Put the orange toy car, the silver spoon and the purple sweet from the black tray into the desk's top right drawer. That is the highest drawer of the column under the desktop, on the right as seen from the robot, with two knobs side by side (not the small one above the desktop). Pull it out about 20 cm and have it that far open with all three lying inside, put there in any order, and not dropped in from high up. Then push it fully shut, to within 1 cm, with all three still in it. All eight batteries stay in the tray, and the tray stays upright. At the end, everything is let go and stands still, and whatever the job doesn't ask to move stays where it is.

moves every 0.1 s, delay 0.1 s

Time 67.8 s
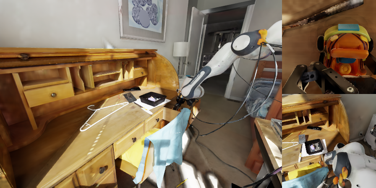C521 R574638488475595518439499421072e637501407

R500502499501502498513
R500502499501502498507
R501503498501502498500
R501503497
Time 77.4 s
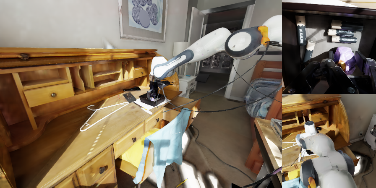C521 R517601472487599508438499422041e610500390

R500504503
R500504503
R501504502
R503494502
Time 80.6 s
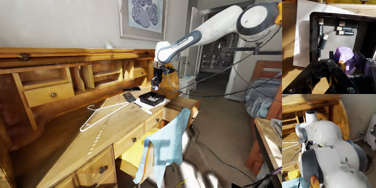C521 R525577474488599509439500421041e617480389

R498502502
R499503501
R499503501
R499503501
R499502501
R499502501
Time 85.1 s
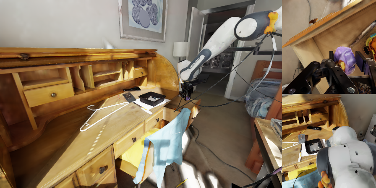C521 R601608492527596507411528465041e627480396

R522533518501502497490
R519536517501501497490
R516538516
R513544514
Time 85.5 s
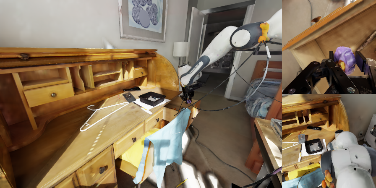C521 R607619496529596506410529467041e628491400

R511545511
R508543510
R506530509
R505525509
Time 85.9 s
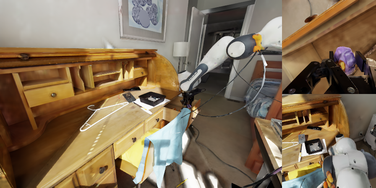C521 R609630497530595506411530467041e628500402

R505520509
R505519508
R506518507
R506517506
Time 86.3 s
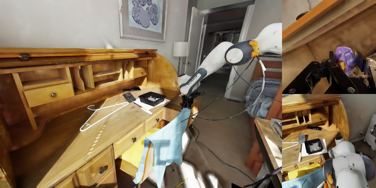C521 R609638498530595506411530466041e628507403

R506512506
R506510506
R506509506
R506509505
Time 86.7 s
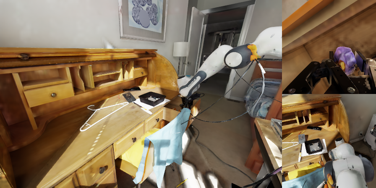C521 R609641498530595507411530466041e628511403

R506509505
R506508504
R506507504
R506505504502501500517
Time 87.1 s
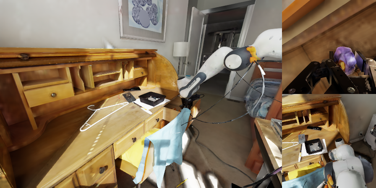C521 R609643498530595507411530466041e628513403

R506503504502501500517
R507503504501501500517
R507503503501501500511
R507502503
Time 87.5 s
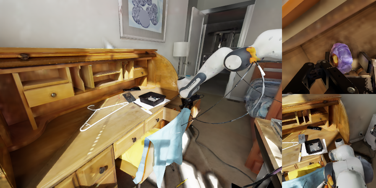C521 R609644498530595507411530466055e628514403

R506501503
R504501502
hold
hold
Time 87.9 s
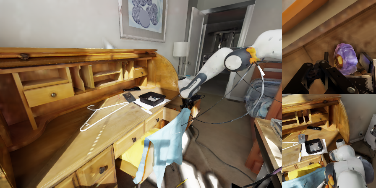C521 R611644499530595507411530467058e629514404

hold
hold
hold
hold
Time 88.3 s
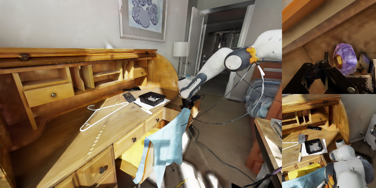C521 R610645499530595508411531467058e629514404

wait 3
R500489500
R500479500
R500455499
R501434498
R502417494499499501500
R503407488498498502500
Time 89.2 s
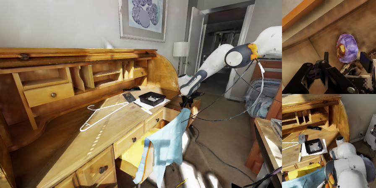C521 R609635503529595510410531468058e630508404

R505430482497497501460
R508436471497494503460
R511441464498491506460
R515452453499490508463
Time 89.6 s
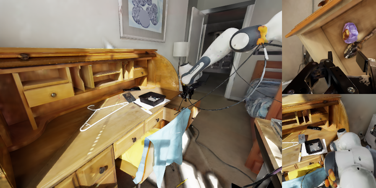C521 R608616505526596513410529468046e630492402

R520459443499489509471
R522468438499490508480
R523478432499490507489
R523484430499491507500
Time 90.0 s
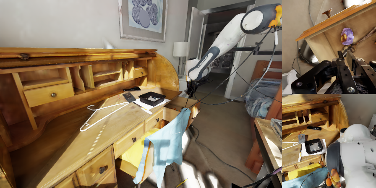C521 R611605498517597517410523462010e635474397

R524489429499491507500
R521490440499493505500
R521494442500492505500
R521497444501492506500
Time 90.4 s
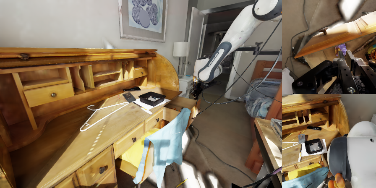C521 R616604482509598519412517456008e641462391

R520500445501491507500
R519512451501491508500
R517522459501490508500
R514527467502491507500
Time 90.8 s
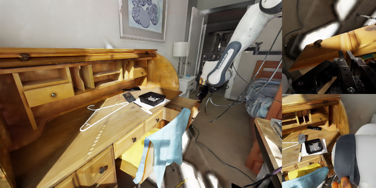C521 R619607470500598522414511450008e645458390

R510535478502492506500
R505543487502492506500
R502549493502492506500
R502541497501493505500
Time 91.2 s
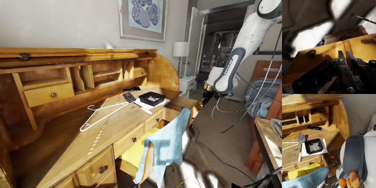C521 R621617464491597524417506444008e649463395

R502543502502493504500
R502544505503493505500
R501542506503493504500
R498544507503493505500
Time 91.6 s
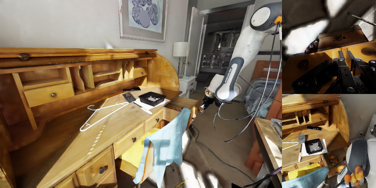C521 R620628463484596524420502440008e652473402

R495544510504493505500
R488534517505494505500
R483525522506495505500
R478515526506497504500
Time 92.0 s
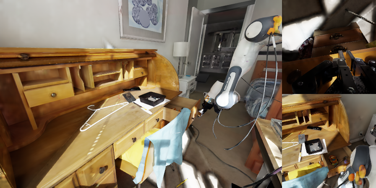C521 R618639465478594526422499437008e654485407

R475508528506497503500
R471504530507498503500
R466502534507498504500
R466502533508498504500
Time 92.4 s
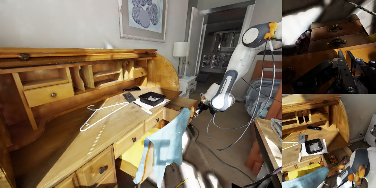C521 R612641470474592529423498436008e654491409

R463502536508498504500
R460501538509499504500
R462501537509499504500
R460501539509500504500
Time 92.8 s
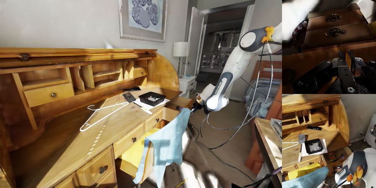C521 R602641479469589534424498435008e652497410

R458501540509500505500
R460501539509501505500
R458501540509501505500
R459501540509501505500
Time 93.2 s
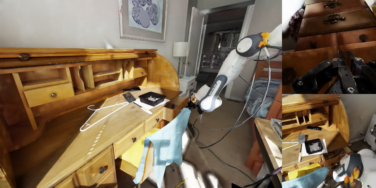C521 R591641487464585539425498434008e649504410

R465501535508501504500
R467501533507501504500
R471501530506501503500
R476501526505501502500
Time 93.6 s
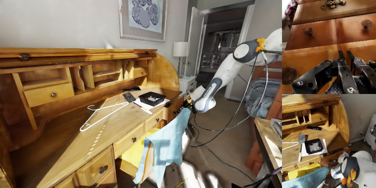C521 R583641494461581543424498435008e647510410

R479502523504500501500
R481502520504500500500
R486503516503500499500
R488503514502499498500
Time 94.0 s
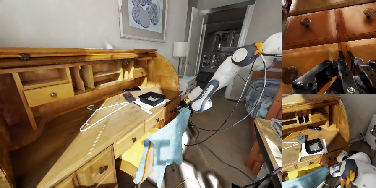C521 R578641499458578546424497435008e646516410

R488503512
R488503512
R488503512501499497500
R488503512501499497500
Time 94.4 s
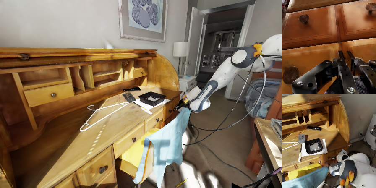C521 R575641501458577547424497435008e645518409

R488503511502499497500
R489503509
R491503507
R493503506
